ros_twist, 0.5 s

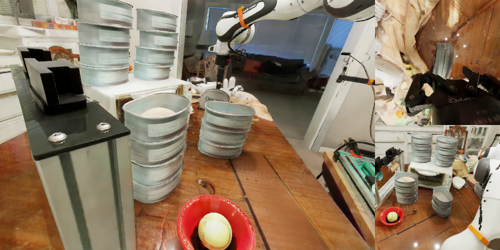R 629 -422 136, -2 2 -100, -21 98 2, 88. Camera 443 549 363, 29 -85 -44, -92 -37 10

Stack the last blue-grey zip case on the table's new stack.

twist: {linear: {x: -0.001, y: 0.001, z: -0.056}, angular: {x: 0.00, y: 0.00, z: 0.00}}
gripper: {position: 0.084}
